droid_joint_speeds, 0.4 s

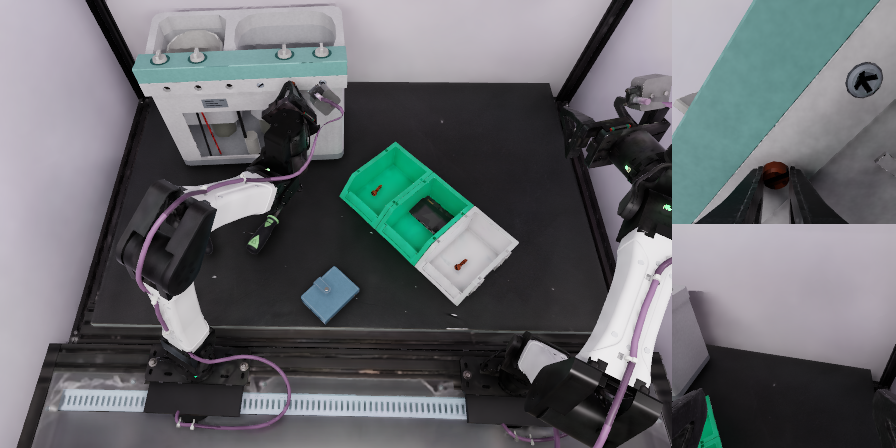R joints -28 61 68 -22 -42 -9, 335 -353 404, 95 26 -19, 26 -96 -1, 86. L joints -28 102 59 42 -35 55, 490 144 272, 99 10 -1, 5 -58 -81, 13. Camera -176 22 955, 47 3 -88, 4 -100 -1

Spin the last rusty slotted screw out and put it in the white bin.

[0.00, 0.00, 0.00, 0.00, 0.00, 0.00, 0.01, 0.00, -0.01, -0.01, 0.01, 0.01, -1.95, 1.00]
